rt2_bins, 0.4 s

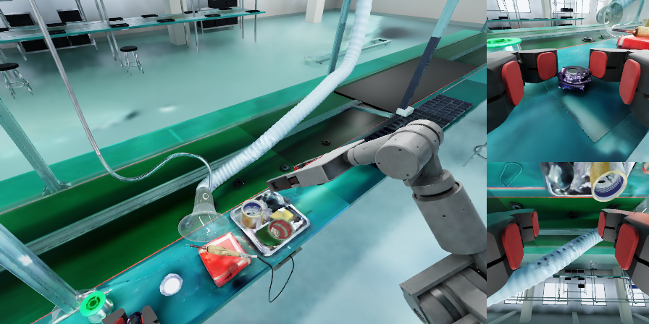R 732 -146 226, 55 39 -74, -59 81 -1, 106. L 377 323 32, 99 2 -17, 2 -100 -4, 21. Base. Camera 134 -1 789, 77 0 -63, 0 -100 -1

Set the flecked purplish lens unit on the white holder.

0 128 128 128 128 128 128 0 139 115 128 127 128 122 227 128 128 128
